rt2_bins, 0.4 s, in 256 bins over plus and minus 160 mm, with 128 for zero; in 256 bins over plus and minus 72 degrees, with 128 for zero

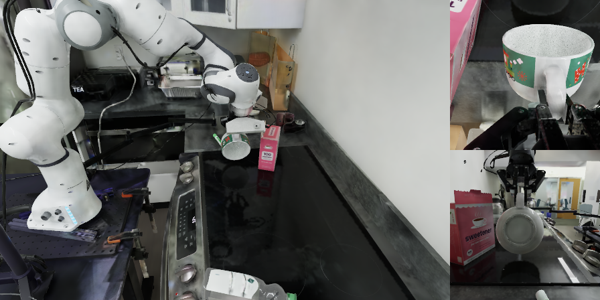R 572 241 160, 0 53 -85, -100 -1 0, 19. Camera 431 -717 686, 8 84 -54, 100 -10 0

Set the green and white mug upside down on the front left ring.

0 128 100 115 144 128 128 255
